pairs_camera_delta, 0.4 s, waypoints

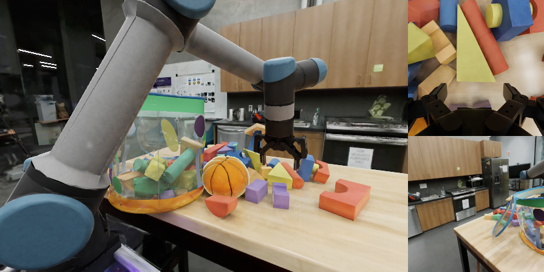R 229 87 602, 16 91 39, 84 9 -54, 85. Camera 284, -2 -98 -19

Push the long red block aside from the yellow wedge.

position x=+2 y=+46 z=+7 rotation rx=-0.1 ry=+0.1 rz=+0.1 grip=+1
